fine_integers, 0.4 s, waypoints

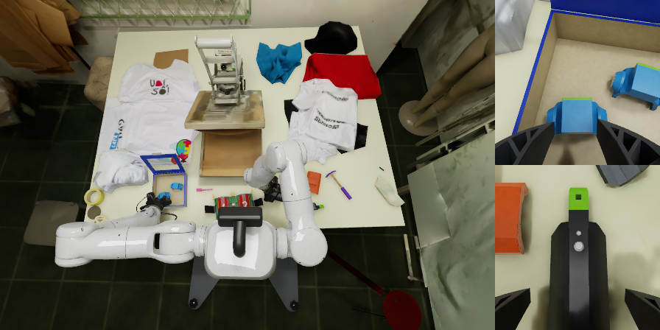R 264 -151 53, -10 -41 -91, -97 23 0, 71. L 217 445 85, 55 15 -82, 26 -97 0, 43. Camera -15 -31 1343, 32 2 -95, 2 -100 -1
26406,-15065,5287,17238,-21713,3846,7095,21702,44502,8454,-28981,-3796,-9121,4329

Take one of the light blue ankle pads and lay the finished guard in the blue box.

26003,-16677,926,17252,-21700,3835,7224,23992,44952,4386,-29019,-3751,-9101,4266
